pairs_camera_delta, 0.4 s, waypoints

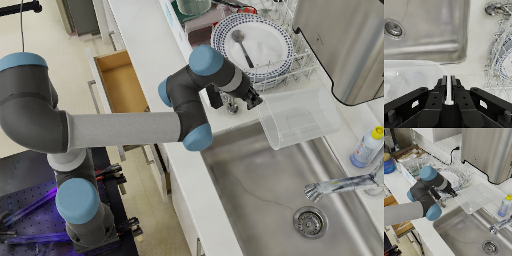R 190 -87 1401, 56 29 78, -25 -84 49, 6. Camera 1419, 0 -50 -86

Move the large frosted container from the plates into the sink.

position x=+10 y=+73 z=+55 rotation rx=-0.1 ry=+0.0 rz=+1.1 grip=-6
